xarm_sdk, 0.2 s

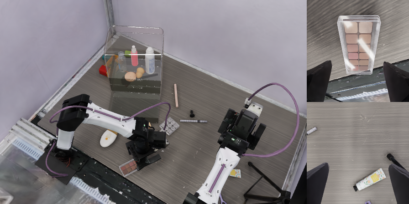R 371 -310 225, 76 0 -65, 0 -100 0, 88. L 129 13 44, 2 -1 -100, -50 -86 0, 76. Camera -231 -288 1215, 47 28 -84, 51 -86 0
right.set_servo_cartesian([371.2, -310.1, 225.1, 179.8, -49.7, 0.0])
right.set_gripper_position(847)
left.set_servo_cartesian([129.2, 13.2, 44.0, -179.8, -1.3, -30.3])
left.set_gripper_position(731)

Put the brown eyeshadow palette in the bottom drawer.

right.set_servo_cartesian([371.2, -310.1, 224.9, 179.8, -49.7, 0.0])
right.set_gripper_position(849)
left.set_servo_cartesian([125.9, 13.6, 28.0, -180.0, -2.2, -30.3])
left.set_gripper_position(726)
